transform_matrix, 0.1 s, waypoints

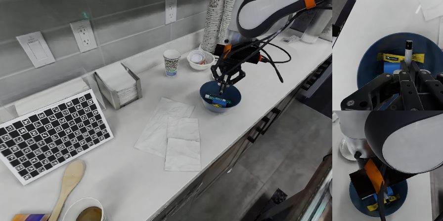R 535 87 115, -13 23 -97, 87 49 0, 10. Camera 261 606 576, 52 -43 -74, -63 -78 1
matrix: -0.477 0.869 -0.130 0.535 0.840 0.494 0.226 0.087 0.260 -0.001 -0.966 0.115; gripper: 0.010

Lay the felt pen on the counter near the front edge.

matrix: -0.469 0.875 -0.124 0.528 0.844 0.485 0.229 0.053 0.260 0.003 -0.966 0.120; gripper: 0.000
